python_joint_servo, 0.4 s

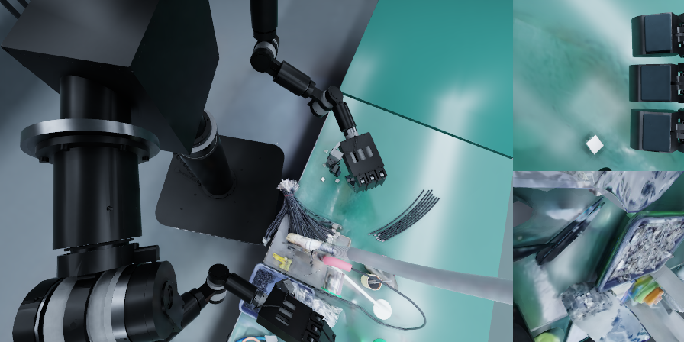R joints 87 -50 -136 -70 93 -82 -87, 418 -528 79, 5 -63 -78, -51 65 -56, 110, tips -112 -43 143, -155 -167 132, -131 -189 131, -105 -208 124. L joints -99 -95 -107 59 -81 -50 -58, 522 -3 67, 0 12 -99, 92 -38 -5, 24, tips -112 69 128, -96 97 125, -74 117 126, -51 134 117. Torso joints 42. Base. Camera 254 -320 920, -6 31 -95, 98 19 0
right.servo_j([1.527, -0.872, -2.367, -1.222, 1.625, -1.424, -1.519])
right.gripper.move(0.110)
right.move_thumb(-0.112, -0.043, 0.143)
right.move_index(-0.155, -0.167, 0.132)
right.move_middle(-0.131, -0.189, 0.131)
right.move_ring(-0.105, -0.208, 0.124)
left.servo_j([-1.734, -1.663, -1.867, 1.036, -1.409, -0.880, -1.014])
left.gripper.move(0.024)
left.move_thumb(-0.112, 0.069, 0.128)
left.move_index(-0.096, 0.097, 0.125)
left.move_middle(-0.074, 0.117, 0.126)
left.move_ring(-0.051, 0.134, 0.117)
torso.move(0.042)
base.move(0.000, 0.000, 0.000)

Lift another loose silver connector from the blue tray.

right.servo_j([1.529, -0.874, -2.369, -1.214, 1.624, -1.425, -1.515])
right.move_thumb(-0.112, -0.044, 0.143)
right.move_ring(-0.104, -0.208, 0.124)
left.gripper.move(0.023)
left.move_thumb(-0.113, 0.070, 0.128)
left.move_middle(-0.074, 0.117, 0.125)
left.move_ring(-0.050, 0.134, 0.117)
